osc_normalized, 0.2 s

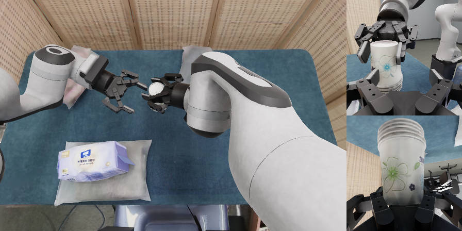R 548 77 246, 39 81 -43, -90 44 0, 53. L 520 116 219, -38 -91 -17, -92 38 2, 85. Camera 230 3 851, 35 0 -94, 3 -100 1

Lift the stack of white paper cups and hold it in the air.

[-0.065, -0.110, 0.104, 0.000, 0.000, 0.000, -0.26, -0.027, -0.119, -0.011, -0.020, 0.009, -0.009, -0.99]
